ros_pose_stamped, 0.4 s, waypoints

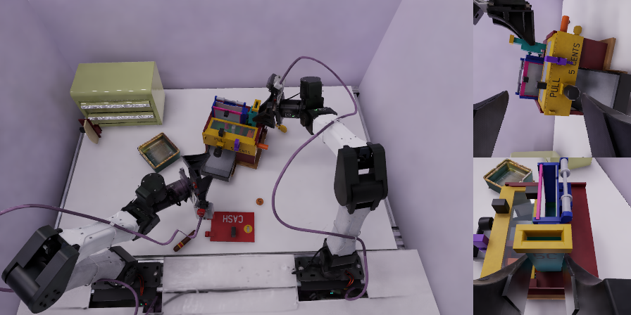R 459 -104 198, 30 92 -25, 95 -31 2, 34. L 265 52 189, 47 -88 -9, -30 -6 -95, 86. Camera -156 -6 958, 51 -3 -86, -4 -100 1
right_pose: {position: {x: 0.4586, y: -0.1042, z: 0.1978}, orientation: {x: -0.637, y: -0.468, z: -0.500, w: 0.354}}
right_gripper: {position: 0.0340}
left_pose: {position: {x: 0.2647, y: 0.0522, z: 0.1891}, orientation: {x: -0.284, y: 0.683, z: -0.670, w: 0.064}}
left_gripper: {position: 0.0861}

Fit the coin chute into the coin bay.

right_pose: {position: {x: 0.4566, y: -0.1038, z: 0.1993}, orientation: {x: -0.636, y: -0.470, z: -0.501, w: 0.352}}
right_gripper: {position: 0.0000}
left_pose: {position: {x: 0.2650, y: 0.0522, z: 0.1893}, orientation: {x: -0.286, y: 0.680, z: -0.672, w: 0.062}}
left_gripper: {position: 0.0868}
